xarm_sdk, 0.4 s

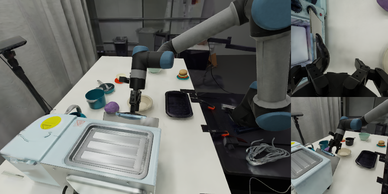R 634 81 113, 9 57 -81, -13 -80 -58, 85. Camera 575 564 564, 1 -80 -60, -100 -1 0
arm.set_servo_cartesian([634.0, 81.5, 113.4, -144.4, -0.2, -9.1])
arm.set_gripper_position(850)

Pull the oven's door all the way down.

arm.set_servo_cartesian([632.6, 79.1, 133.9, -146.4, 0.1, -9.4])
